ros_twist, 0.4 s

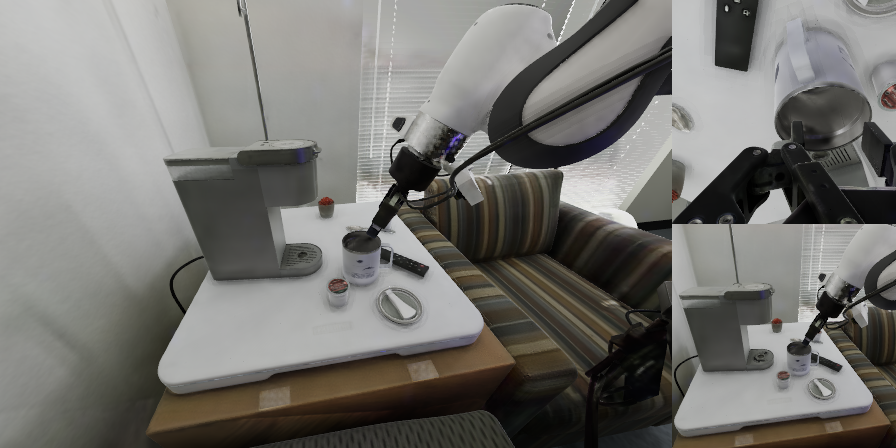R 626 93 143, 35 19 -92, -40 92 4, 47. Camera 393 409 375, 65 -57 -50, -67 -75 -2

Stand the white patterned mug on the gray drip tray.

twist: {linear: {x: -0.018, y: -0.030, z: 0.008}, angular: {x: 0.03, y: -0.12, z: 0.25}}
gripper: {position: 0.046}
